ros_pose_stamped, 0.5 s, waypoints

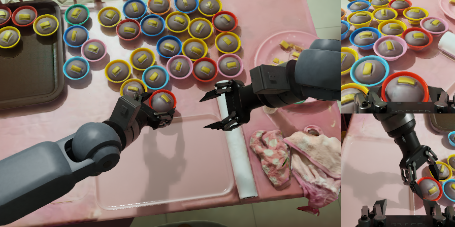R 378 -61 178, 10 59 -80, 99 2 14, 59. L 472 29 48, 55 -49 -67, -67 -75 0, 74. Camera 121 47 915, 34 -4 -94, -11 -99 0
right_pose: {position: {x: 0.3784, y: -0.0611, z: 0.1784}, orientation: {x: -0.648, y: -0.694, z: -0.262, w: 0.175}}
right_gripper: {position: 0.0589}
left_pose: {position: {x: 0.4718, y: 0.0286, z: 0.0483}, orientation: {x: 0.855, y: -0.326, z: 0.377, w: 0.144}}
left_gripper: {position: 0.0740}

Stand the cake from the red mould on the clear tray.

right_pose: {position: {x: 0.3750, y: -0.0239, z: 0.1679}, orientation: {x: -0.602, y: -0.752, z: -0.202, w: 0.178}}
right_gripper: {position: 0.0551}
left_pose: {position: {x: 0.4291, y: 0.0454, z: 0.0778}, orientation: {x: 0.827, y: -0.388, z: 0.368, w: 0.171}}
left_gripper: {position: 0.0712}
